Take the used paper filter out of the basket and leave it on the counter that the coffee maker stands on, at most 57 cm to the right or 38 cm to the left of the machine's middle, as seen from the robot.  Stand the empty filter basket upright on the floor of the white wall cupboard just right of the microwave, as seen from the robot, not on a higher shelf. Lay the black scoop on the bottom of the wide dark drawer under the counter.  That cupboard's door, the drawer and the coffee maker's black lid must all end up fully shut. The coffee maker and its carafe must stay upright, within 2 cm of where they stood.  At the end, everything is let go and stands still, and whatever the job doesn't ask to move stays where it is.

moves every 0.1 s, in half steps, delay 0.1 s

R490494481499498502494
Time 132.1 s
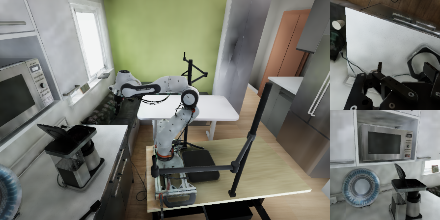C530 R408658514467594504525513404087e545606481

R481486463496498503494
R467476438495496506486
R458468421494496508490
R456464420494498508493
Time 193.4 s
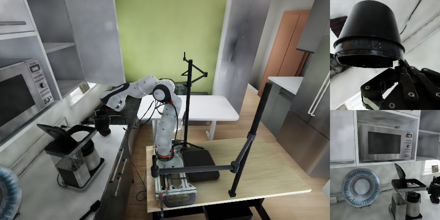C530 R361672524425566497462453421004e506594479

R523348449518474505496
R517350455518476505496
R512350461519478503496
R507350465519478503496
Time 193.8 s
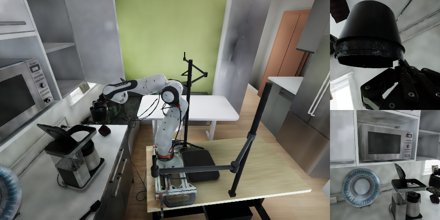C530 R362648518422562497474464411004e517595475

R506350467519478503496
R504350471520478501496
R504352471520478501496
R502352471520478501496
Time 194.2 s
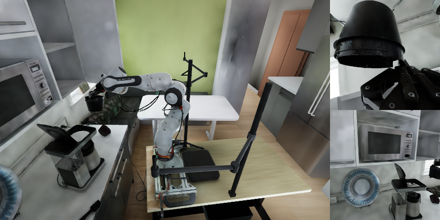C530 R361624515420560498485476404004e521596473

R502352471521478500496
R499350472521478500496
R498352474522476500496
R492354476522476500496
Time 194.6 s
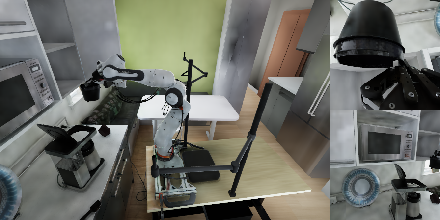C530 R362600511418557498494488401004e521596472

R488378480521478500496
R487398482517480498496
R486440488512484495496
R489472492505488494496
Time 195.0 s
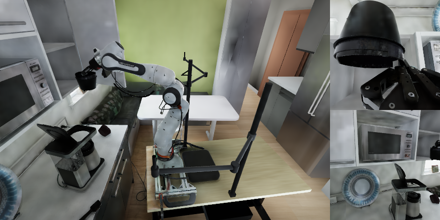C530 R361581508417555498501498400004e518595473

R491494495503490495496
R496504495501490494496
R501506494501492494496
R504504493500492496496
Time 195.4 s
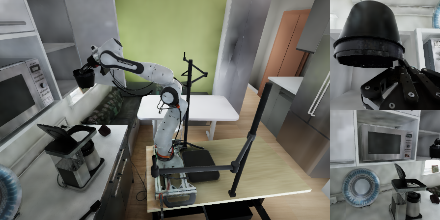C530 R360579508417556498503500400004e515595474

R505500494499494497496
R505500496
hold
hold
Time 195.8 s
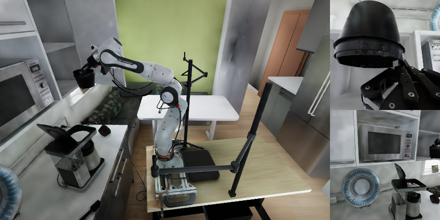C530 R360579508418557496505501400004e515595474

hold
hold
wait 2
R475500500
R453500503
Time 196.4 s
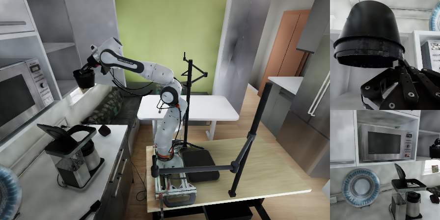C530 R360579507418557495506500400004e514594475

R425500506
R403498508500498500496
R395496510
R390492512
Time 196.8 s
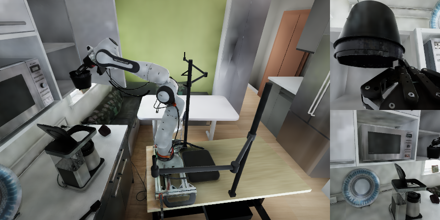C530 R352580507419558494507499400004e507594476

R387490513
R387488513
R387486513
R387486513
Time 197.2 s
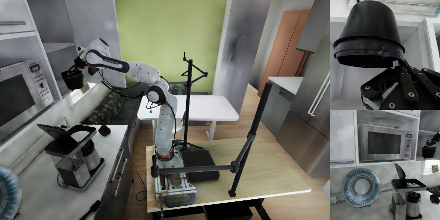C530 R337581508419558494508500400004e493595478

R388486511
R392488511
R401486511499500502496
R413486511
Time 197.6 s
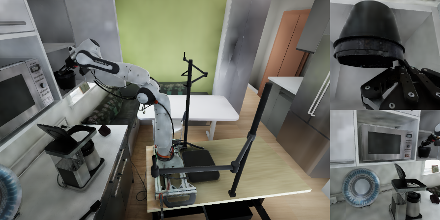C530 R324581509419558494508501400004e479597481

R426486511
R449496511
R467504512496504503496
R480508512495506502496
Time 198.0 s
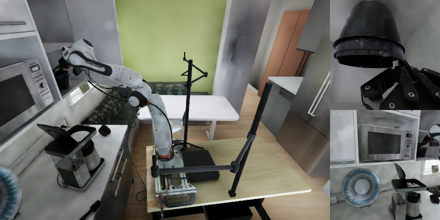C530 R312582509419558493510502401004e466603483

R489508512495506502496
R493502512496506503496
R496504512496506503496
R498506512495506504496
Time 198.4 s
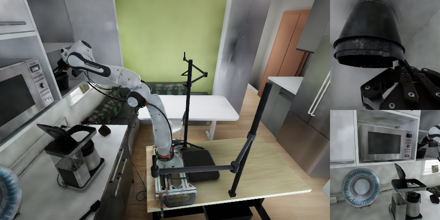C530 R310585509419559492510502401004e464604483

R498512512495506504496
R498510512495506504496
R501506512496506503496
R503500508498504504496
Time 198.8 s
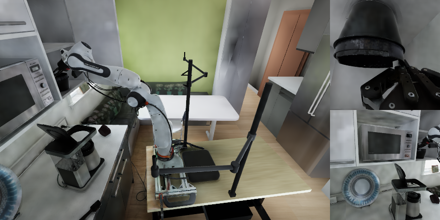C530 R310587509420559492510501401004e464604483

R503496508497504505496
R503496508497504505496
R503496508497504505496
R505498507
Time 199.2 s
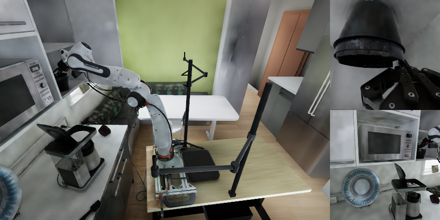C530 R309587509419559493510501400004e464604483

R509498505
R509498500
R508498497
R505500496
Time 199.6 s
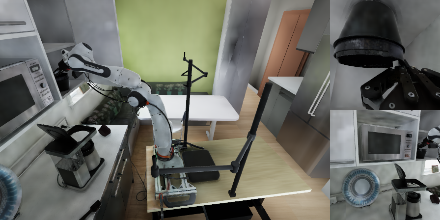C530 R310586511418557493508500400004e465604483

hold
hold
hold
hold
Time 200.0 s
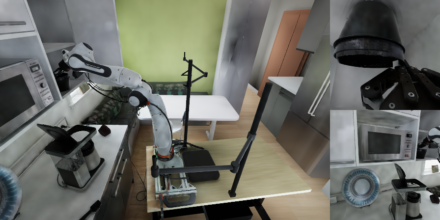C530 R311586510418557493508500400004e466603483

hold
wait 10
R497500501501502498515
R497500501501502498515
R497500501501500498513
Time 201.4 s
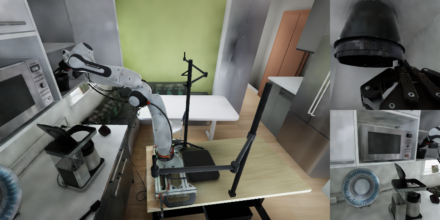C530 R310586510418557493508499400010e466603483

hold
hold
hold
hold
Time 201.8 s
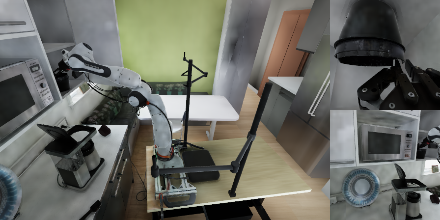C530 R310586510418557493508499400019e466603483

hold
R504504502
R504502502
R504502502
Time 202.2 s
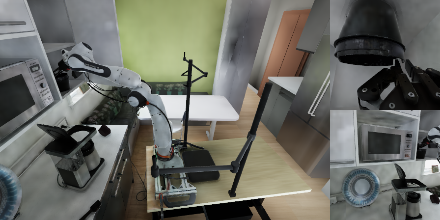C530 R310586510418557493508500400019e465604483

R519486503
R532470503
R558458501
R581454500
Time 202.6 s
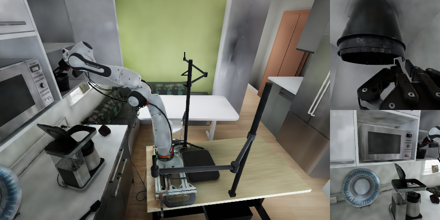C530 R311584511418558493508500400019e466603483

R583462496
R597484492
R606508488
R614524485
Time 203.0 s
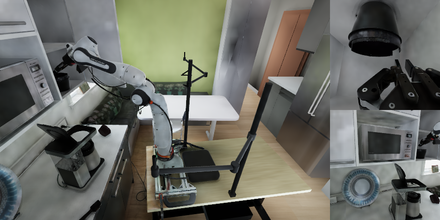C530 R321577511418557494508501400019e473600482

R620530482
R623532481
R622532478
R620534477
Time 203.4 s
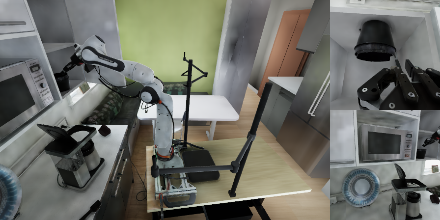C530 R335578511420559494507499400019e488596480

R620534477502498505500
R619534477503498506500
R614534476503498506500
R604534478503496506500
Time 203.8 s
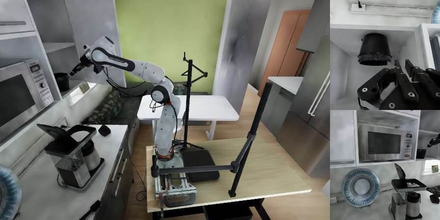C530 R350579509420559494506498400019e503594477

R590532480503496506500
R575530485504498505500
R557526490504498505500
R547524493504498505500
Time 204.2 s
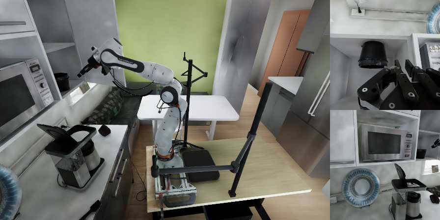C530 R362581507420559493507498400019e516595475

R537522495503498506500
R533520497503498506500
R530518498503498506500
R530516500503498506500
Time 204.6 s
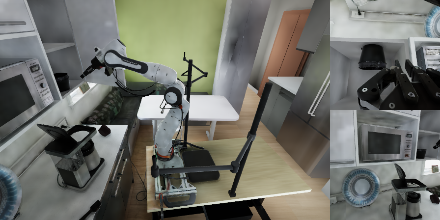C530 R367583506420559493507498400019e521596474

R530516500504500505500
R527516501504500505500
R522516500504500505500
R516514499504498505500
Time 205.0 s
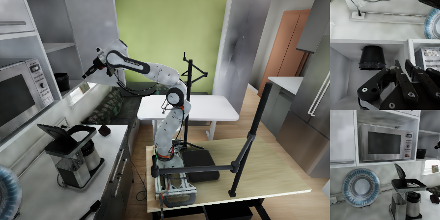C530 R369583506420559493507498400019e524596474

R512514499504498505500
R509514500504498505500
R508514502504498505500
R506514501504498505500
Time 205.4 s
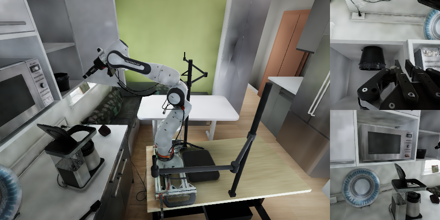C530 R370583506420559493507498400019e525597474

R506510501
R504508500
R503504499
hold
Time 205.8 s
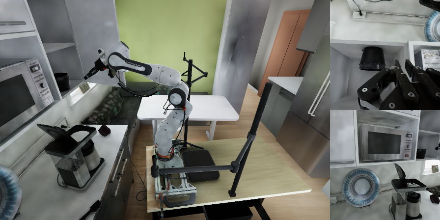C530 R371585506419558494508500400019e526597473

hold
R496496498
R496496498
R496496498
R496496498
R496496498
R496496498
R496496498
R496496498
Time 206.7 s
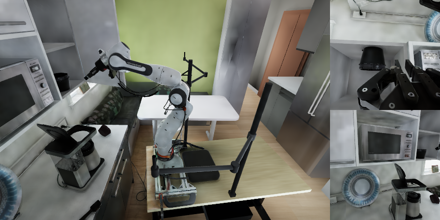C530 R372585506419558494508501400019e527597473

R497498501
R497498501
hold
hold
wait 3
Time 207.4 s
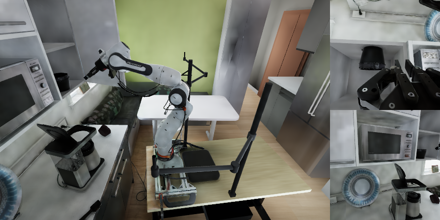C530 R371585506418557493508500400019e527597473

hold
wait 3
R522502509499506497500
R543504521501510494500
R571508533500514491495
